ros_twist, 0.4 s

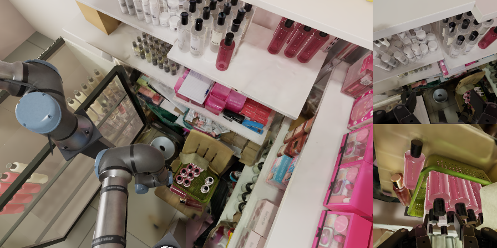R 214 -9 -732, 45 -53 -72, 76 65 0, 44. L 371 365 302, 46 0 -89, 1 -100 1, 88. Camera 189 -182 645, 23 28 -93, 77 -64 0

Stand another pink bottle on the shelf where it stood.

right_twist: {linear: {x: 0.027, y: -0.032, z: -0.043}, angular: {x: 0.00, y: 0.00, z: 0.00}}
right_gripper: {position: 0.044}
left_twist: {linear: {x: 0.000, y: 0.000, z: 0.000}, angular: {x: 0.00, y: 0.00, z: 0.00}}
left_gripper: {position: 0.088}
